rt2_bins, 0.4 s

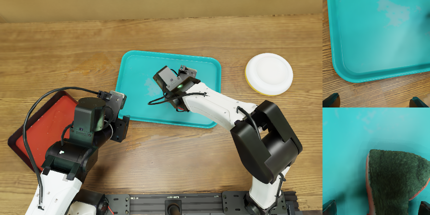R 378 -39 37, 42 -13 -90, -31 -95 -1, 57. L 260 169 167, 60 -22 -77, -34 -94 1, 55. Camera 66 35 788, 33 1 -94, -2 -100 -1

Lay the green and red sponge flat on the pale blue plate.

0 129 127 126 128 129 128 97 128 128 128 128 128 128 103
